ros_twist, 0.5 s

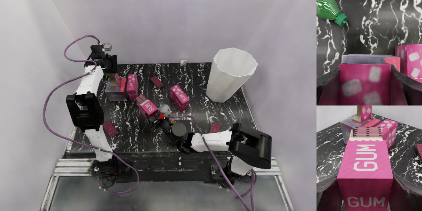R 247 106 208, 76 64 10, 64 -77 1, 54. L 541 366 192, 76 4 -65, 5 -100 -1, 53. Camera -103 45 850, 51 4 -86, 3 -100 -2

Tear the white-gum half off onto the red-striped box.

right_twist: {linear: {x: 0.000, y: 0.000, z: 0.000}, angular: {x: 0.00, y: 0.00, z: 0.00}}
right_gripper: {position: 0.013}
left_twist: {linear: {x: 0.001, y: -0.002, z: -0.031}, angular: {x: -0.01, y: -0.02, z: 0.00}}
left_gripper: {position: 0.014}
